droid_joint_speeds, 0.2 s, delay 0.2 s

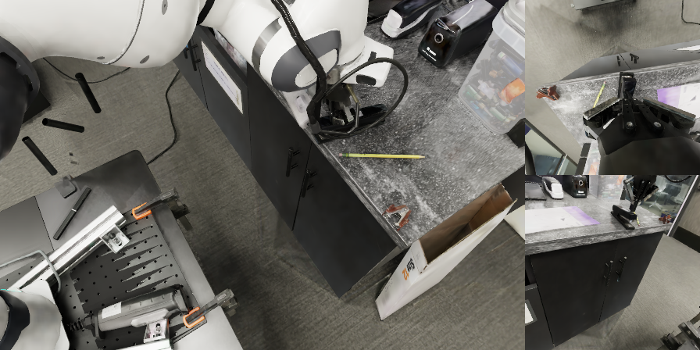R joints 10 33 -5 -98 0 141 12, 721 60 73, 18 -3 -98, 12 99 -1, 0. Camera 367 -263 706, 22 39 -89, 87 -49 0

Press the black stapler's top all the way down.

[0.00, 0.08, 0.00, -0.01, 0.01, 0.08, 0.00, 1.00]
